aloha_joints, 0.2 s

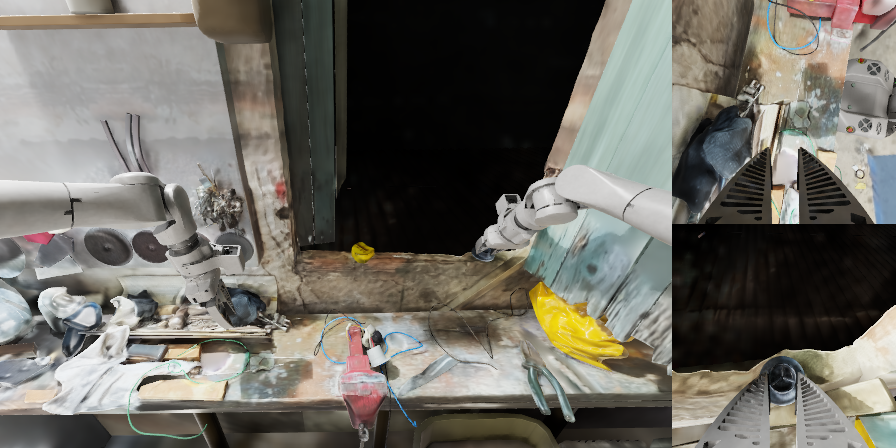R joints 20 -57 -69 -67 96 -49 -24, 767 -445 205, 61 -10 -79, -13 -99 2, 35. L joints -52 64 118 -100 -29 38 -56, 549 303 160, 9 -14 -99, -98 -19 -6, 35. Base. Camera 58 24 700, 88 0 -48, 0 -100 -1
[-0.913, 1.124, 2.053, -1.750, -0.504, 0.672, -0.981, 0.29, 0.349, -1.001, -1.199, -1.176, 1.682, -0.858, -0.424, 0.29, 0.000, 0.000, 0.000]

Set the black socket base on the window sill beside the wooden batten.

[-0.911, 1.160, 2.114, -1.708, -0.385, 0.525, -1.058, 0.25, 0.406, -0.860, -1.239, -0.926, 1.596, -0.852, -0.309, 0.24, 0.000, 0.000, 0.000]
